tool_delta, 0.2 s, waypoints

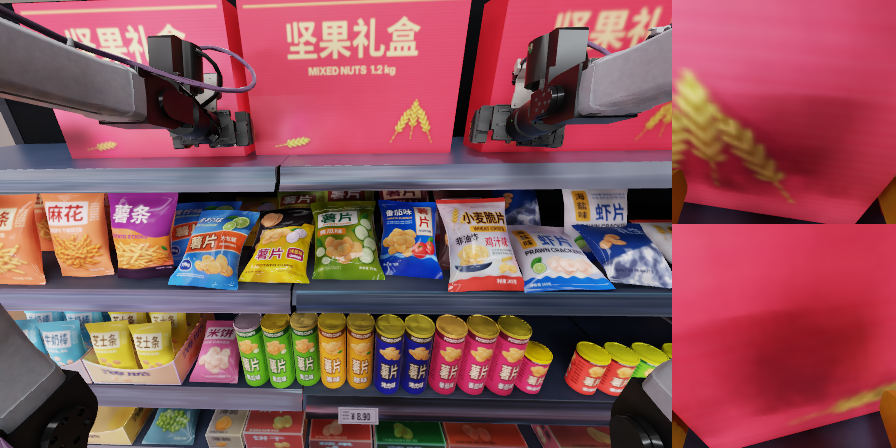R 345 70 602, 25 25 93, 96 3 -27, 93. L -244 64 621, -9 25 96, 99 -3 10, 93. Camera 111, -1 40 92, 100 2 0

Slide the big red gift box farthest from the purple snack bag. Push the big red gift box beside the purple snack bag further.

R500517495494502499500 L496470496511501501500
